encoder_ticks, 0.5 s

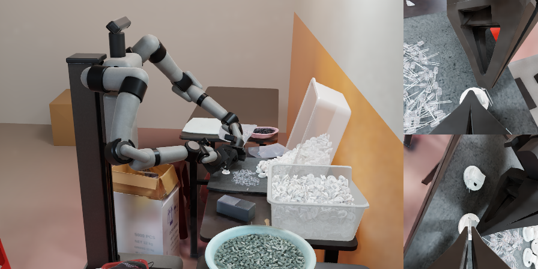R joints 0 45 -36 -122 -38 -1 -43, 388 12 42, 28 68 -68, 77 26 58, 3. L joints -33 34 -53 -71 13 -18 -69, 411 31 34, -29 -76 -58, -94 34 2, 0. Camera 471 -1757 830, -9 94 -34, 100 9 0
2051,2558,1634,657,1615,2042,1557,3,1669,2430,1449,1244,2195,1840,1263,0

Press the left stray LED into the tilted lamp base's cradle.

2052,2548,1630,675,1603,2038,1557,0,1668,2428,1443,1243,2193,1848,1260,0
